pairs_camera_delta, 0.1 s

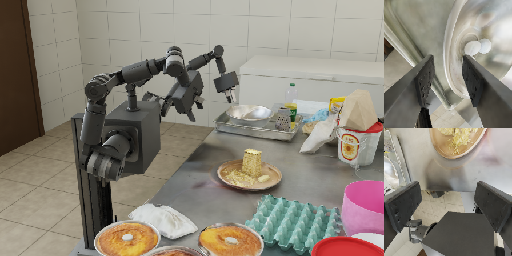R 16 -63 1622, 26 66 71, -44 73 -52, 63. L 242 -167 2426, 30 95 -1, 61 -20 -76, 31. Base. Head 0 44. Camera 806, 0 -94 -34

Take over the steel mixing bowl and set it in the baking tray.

done
